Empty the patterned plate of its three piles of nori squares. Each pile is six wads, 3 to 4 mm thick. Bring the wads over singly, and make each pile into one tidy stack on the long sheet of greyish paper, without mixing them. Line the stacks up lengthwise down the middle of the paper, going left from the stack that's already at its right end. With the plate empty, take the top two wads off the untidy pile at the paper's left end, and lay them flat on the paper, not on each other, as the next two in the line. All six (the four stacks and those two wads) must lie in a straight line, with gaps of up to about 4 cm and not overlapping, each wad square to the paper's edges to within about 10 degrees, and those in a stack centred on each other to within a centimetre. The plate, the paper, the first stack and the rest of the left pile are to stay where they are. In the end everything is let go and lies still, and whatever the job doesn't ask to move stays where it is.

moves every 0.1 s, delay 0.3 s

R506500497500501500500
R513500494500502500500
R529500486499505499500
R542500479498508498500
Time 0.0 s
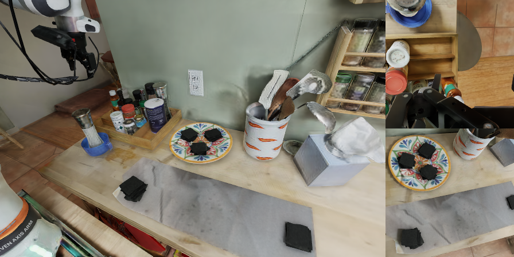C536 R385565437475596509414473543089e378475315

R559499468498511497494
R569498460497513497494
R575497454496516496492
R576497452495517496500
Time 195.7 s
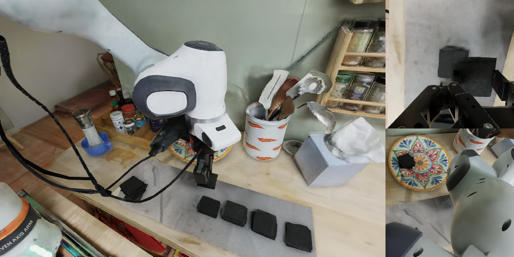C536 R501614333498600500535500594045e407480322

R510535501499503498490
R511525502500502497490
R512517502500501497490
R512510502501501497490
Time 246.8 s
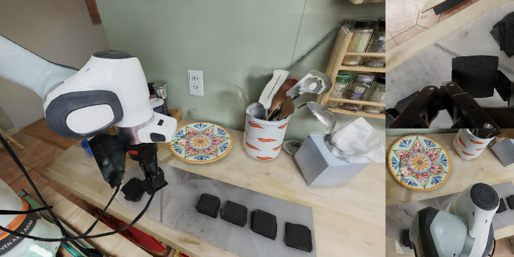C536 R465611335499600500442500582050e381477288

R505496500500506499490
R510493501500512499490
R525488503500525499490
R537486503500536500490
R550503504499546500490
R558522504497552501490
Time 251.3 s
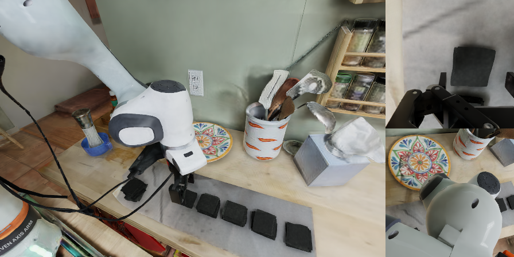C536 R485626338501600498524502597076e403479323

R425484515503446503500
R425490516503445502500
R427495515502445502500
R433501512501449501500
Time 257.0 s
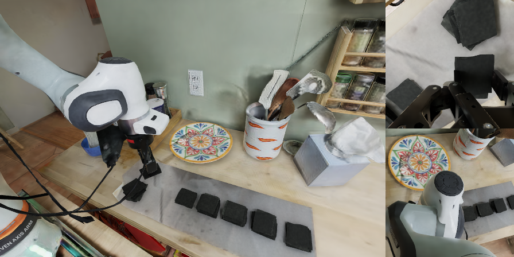C536 R457619354499600500453500588044e390476298

hold
hold
hold
R504496497500506500490
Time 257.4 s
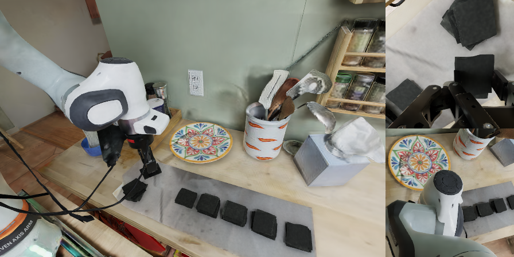C536 R457619355499600500453500589044e390476299

R508493494500513500490
R519492485500525500490
R528491477500535500490
R530510475500544500490
R527529477499549500490
R519541483498546499490
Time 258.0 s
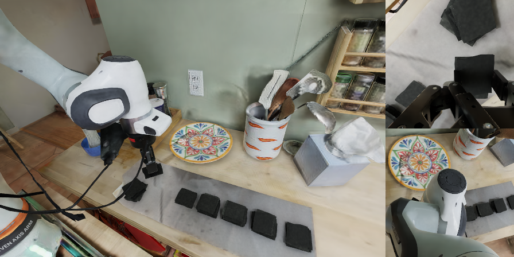C536 R461617352500600500473499596044e390476300

R515545487497542499490
R511538490496529498490
R509531493497518498490
R509521494497509498490
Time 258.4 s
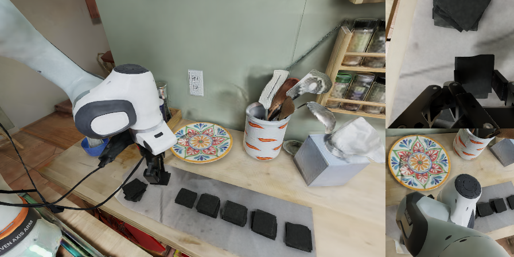C536 R466624348498600503521498598044e394476309

R508514495498504498490
R507507496
R506503496
R505501496
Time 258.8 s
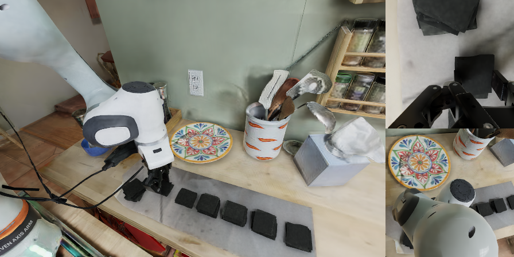C536 R467632347498600500538501593044e399478322

R505500497
R504500497501498498490
R503500497
R502500496501499499533
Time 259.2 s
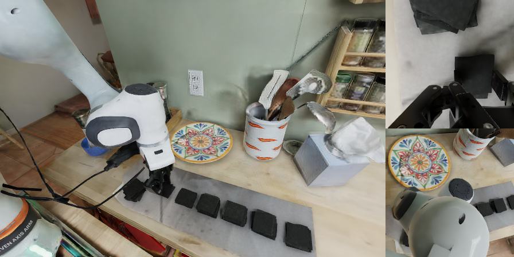C536 R468633347499600499538501593044e400478324

R500500496500500500533
R499500496500500500531
R499500497500500500522
R499500497500500500514
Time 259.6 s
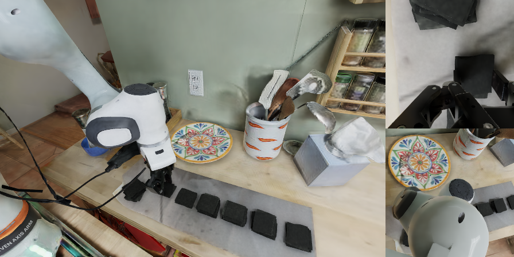C536 R469633347500600500537500593058e400478324

R499500498500500500505
hold
hold
hold
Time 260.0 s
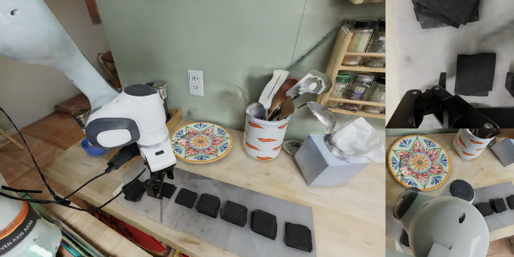C536 R469633346500600500537500593076e400478324

hold
hold
hold
hold
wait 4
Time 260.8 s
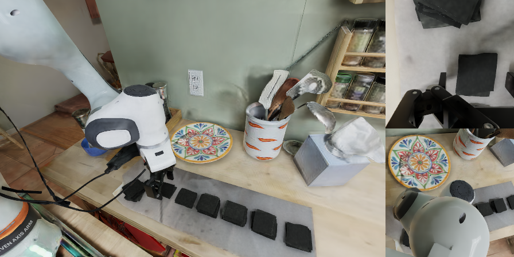C536 R469633346500600500536500593076e400478324

R499493501
R499487501
R496470503
R492456505
R484438508503503502500
R479424510504503502500
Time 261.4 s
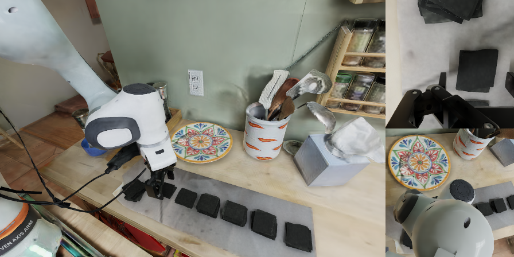C536 R470629345502600497534502594076e397477316

R475423512504503501500
R473428513503503501500
R475446510
R478463507
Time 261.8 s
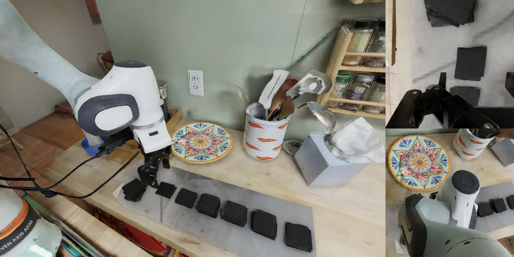C536 R466614347500600499535501594076e389476299

R484481503
R489492500498502501500
R492499499497502501500
R494501499497502501500
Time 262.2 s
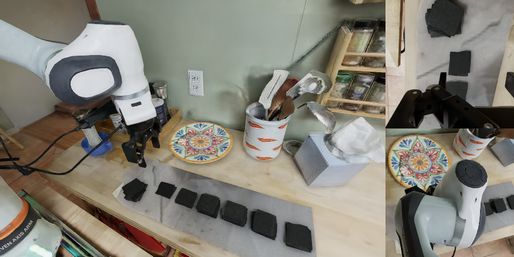C536 R461599350501600503535497594076e378479284

R495501499497502501500
R496500499497502501500
R497500499497501501500
hold
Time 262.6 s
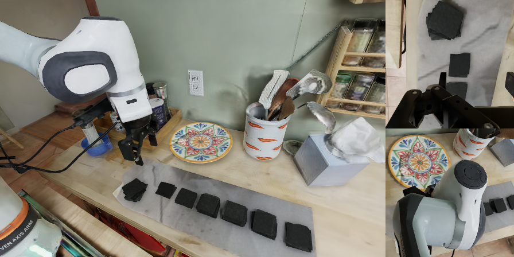C536 R460599350501600503536497593076e376479282

hold
hold
R502500500
R502500500
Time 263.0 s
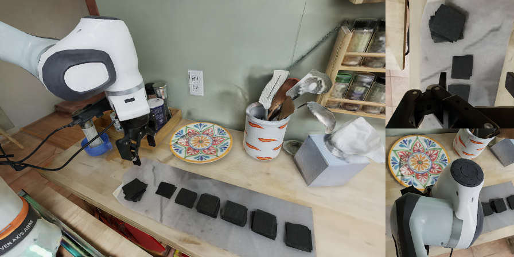C536 R459599350500600500536500593076e376479282

R502500501
R502500501
R502499501
hold
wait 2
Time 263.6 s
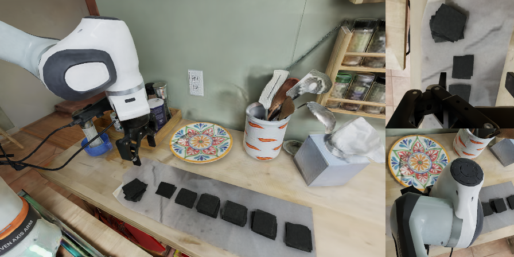C536 R459599350500600500537500593076e376479283

hold
hold
hold
hold
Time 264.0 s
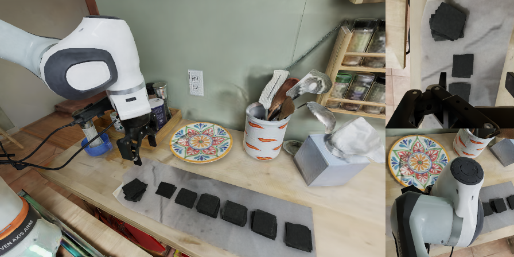C536 R460599350500600500537500593076e377479283

hold
hold
hold
hold
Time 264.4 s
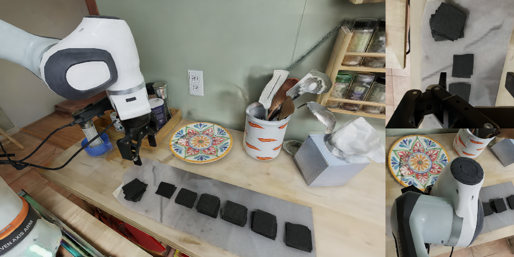C536 R460599350500600500537500593076e377479283

hold
hold
hold
hold
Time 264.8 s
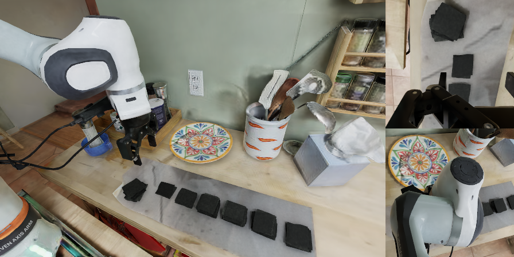C536 R460599350500600500537500593076e377479283

done
